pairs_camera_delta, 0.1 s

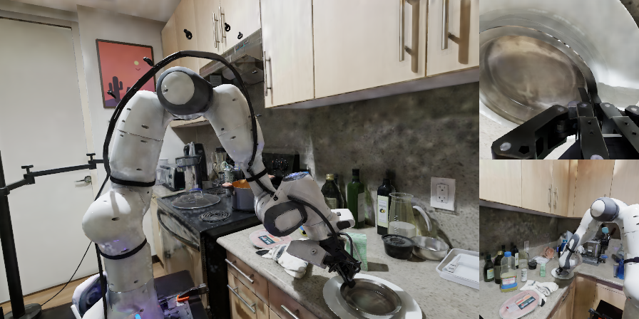R 310 344 668, 48 87 10, -40 12 91, 5. Camera 411, -6 -99 -11

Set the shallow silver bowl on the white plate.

position x=+0 y=+0 z=+0 rotation rx=+0.0 ry=+0.0 rz=+0.1 grip=-3
